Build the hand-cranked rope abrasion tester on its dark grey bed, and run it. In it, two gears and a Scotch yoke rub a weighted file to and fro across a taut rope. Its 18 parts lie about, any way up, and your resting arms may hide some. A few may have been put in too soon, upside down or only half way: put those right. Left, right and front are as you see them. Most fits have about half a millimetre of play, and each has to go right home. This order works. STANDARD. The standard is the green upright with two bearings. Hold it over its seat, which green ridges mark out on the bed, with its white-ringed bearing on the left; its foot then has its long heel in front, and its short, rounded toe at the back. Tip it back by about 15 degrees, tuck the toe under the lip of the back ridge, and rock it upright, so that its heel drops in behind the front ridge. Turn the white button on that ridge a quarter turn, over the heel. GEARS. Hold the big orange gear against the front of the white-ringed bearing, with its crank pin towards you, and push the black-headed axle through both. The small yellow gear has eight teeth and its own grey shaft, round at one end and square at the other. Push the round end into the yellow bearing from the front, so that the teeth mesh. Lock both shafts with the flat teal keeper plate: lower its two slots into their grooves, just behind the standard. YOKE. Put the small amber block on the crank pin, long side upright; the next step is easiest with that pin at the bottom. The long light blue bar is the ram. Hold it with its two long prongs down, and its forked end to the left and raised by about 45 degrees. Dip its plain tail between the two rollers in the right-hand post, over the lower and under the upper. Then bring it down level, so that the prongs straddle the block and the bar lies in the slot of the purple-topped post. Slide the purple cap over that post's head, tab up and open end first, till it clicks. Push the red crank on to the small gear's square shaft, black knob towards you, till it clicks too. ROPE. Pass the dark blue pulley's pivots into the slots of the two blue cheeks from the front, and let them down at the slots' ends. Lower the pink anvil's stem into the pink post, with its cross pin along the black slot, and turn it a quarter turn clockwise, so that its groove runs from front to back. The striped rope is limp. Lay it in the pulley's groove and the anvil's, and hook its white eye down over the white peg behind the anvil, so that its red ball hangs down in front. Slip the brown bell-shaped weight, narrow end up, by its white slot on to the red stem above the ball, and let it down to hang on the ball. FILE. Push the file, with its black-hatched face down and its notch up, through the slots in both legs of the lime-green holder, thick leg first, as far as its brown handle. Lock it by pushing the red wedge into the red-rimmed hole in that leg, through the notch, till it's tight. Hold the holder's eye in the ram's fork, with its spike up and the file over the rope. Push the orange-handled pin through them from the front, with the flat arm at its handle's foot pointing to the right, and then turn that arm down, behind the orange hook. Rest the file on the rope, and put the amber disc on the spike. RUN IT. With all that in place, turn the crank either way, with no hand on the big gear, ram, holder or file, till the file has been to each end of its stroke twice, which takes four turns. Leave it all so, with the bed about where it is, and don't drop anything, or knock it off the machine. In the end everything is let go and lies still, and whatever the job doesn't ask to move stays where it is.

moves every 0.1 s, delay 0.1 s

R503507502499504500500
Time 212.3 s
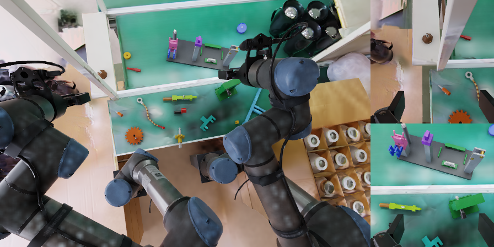C580 R551646324490588546598501519087 L412648295494588547598498517088

R506514504499509501500
R514534510497520501494
R520548514495528502494
R526564519493537503488
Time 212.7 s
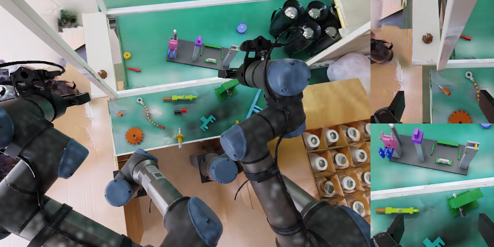C580 R555656327498590544600503498082 L412648295494588547598498517088

R528569521493541503493
R530573521493543503488
R530573521493543503494
R529571520493542503489
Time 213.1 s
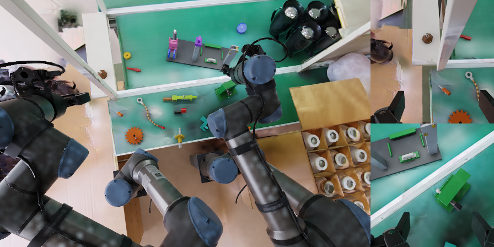C580 R566682334515594532585504448069 L412648295494588547598498517088

R527569519493540503495
R523557516494534502492
R519548513495528502500
R512530509497518501500
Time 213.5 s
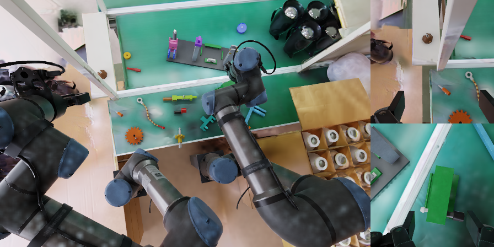C580 R574704341523596516554500416061 L412648295494588547598498517088

R508521506498512501500
R503508503499505501500
R501503502
hold
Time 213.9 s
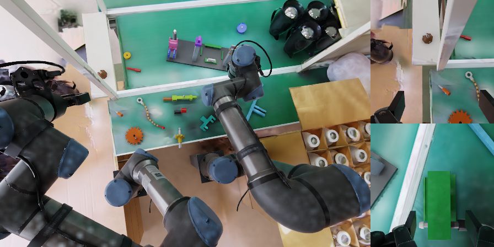C580 R576709342523597511545499411061 L412648295494588547598498517088

hold
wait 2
R502507501
R504514502
R508528503
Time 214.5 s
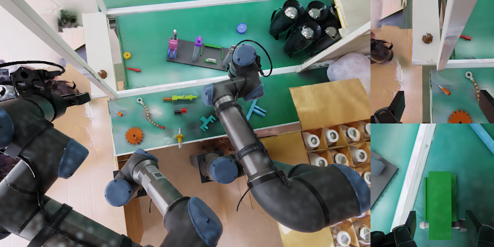C580 R577711342523597511545499411061 L412648295494588547598498517088

R510537504
R509536503
R507528503
R504517501
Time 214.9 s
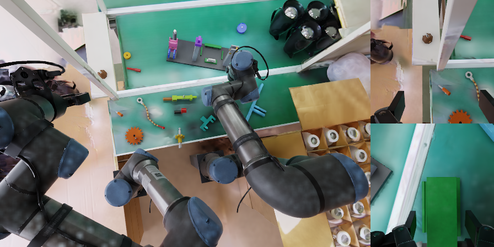C580 R580722344523597511545499411061 L412648295494588547598498517088

R503512501
R501506500
R501503500
R500501500500500499460
